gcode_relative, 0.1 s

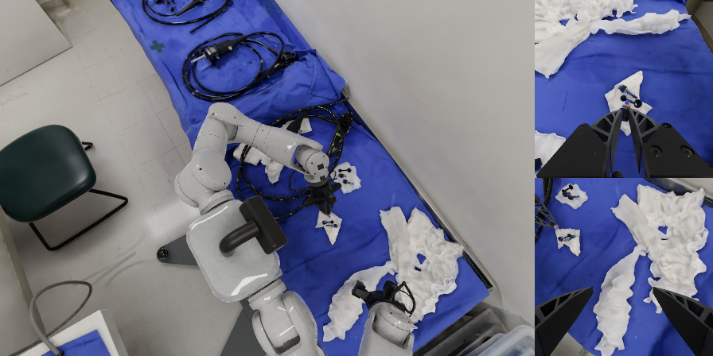R 288 -298 167, 34 22 -91, 53 -85 -1, 89. L 338 6 55, 1 -59 -81, -100 0 -1, 16. Camera 0 -128 1301, 16 27 -95, 86 -51 0

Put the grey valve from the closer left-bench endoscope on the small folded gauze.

T1 G91 G1 X0.0 Y0.0 Z0.0 A0.0 B0.0 C0.0 S89.8
T2 G91 G1 X-0.6 Y0.3 Z-7.2 A0.0 B0.1 C0.0 S0.0
